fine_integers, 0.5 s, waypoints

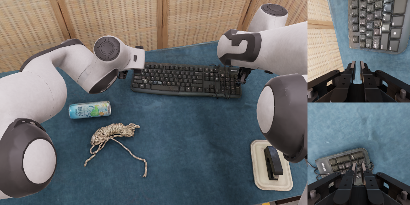R 611 -457 89, 1 0 -100, -84 54 -1, 10. L 778 -52 89, 51 -16 -84, -81 25 -54, 10. Camera 115 -21 879, 51 -11 -86, -21 -98 0
61136,-45740,8876,-15004,27486,-64,1031,77805,-5158,8901,-16250,21975,-6379,988

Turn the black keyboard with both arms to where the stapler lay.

66261,-45643,8739,-18714,25151,-19,973,77807,-5168,8901,-16253,21973,-6379,985
